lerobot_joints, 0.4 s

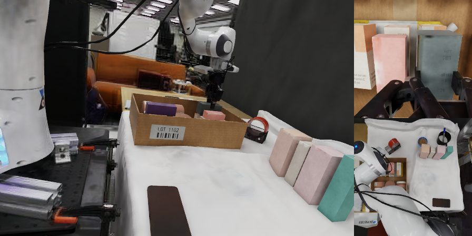R joints 28 57 9 -66 -10 122 36, 640 420 132, 0 -1 -100, -1 100 -1, 44. Camera 183 -450 347, 31 90 -31, 95 -27 19
{"j1.pos": 27.8, "j2.pos": 56.9, "j3.pos": 9.0, "j4.pos": -65.6, "j5.pos": -10.4, "j6.pos": 122.2, "j7.pos": 36.0, "grip.pos": 50}

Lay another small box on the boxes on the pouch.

{"j1.pos": 27.9, "j2.pos": 56.9, "j3.pos": 9.0, "j4.pos": -65.5, "j5.pos": -10.4, "j6.pos": 122.2, "j7.pos": 36.0, "grip.pos": 70}
